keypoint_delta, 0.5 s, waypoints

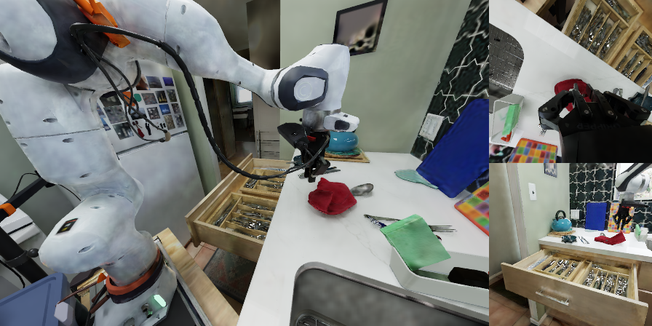R 195 260 424, -2 100 8, -7 -8 99, 27. Camera 396, -4 41 91, 100 10 0

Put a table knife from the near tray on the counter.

R285500596509502510468495507
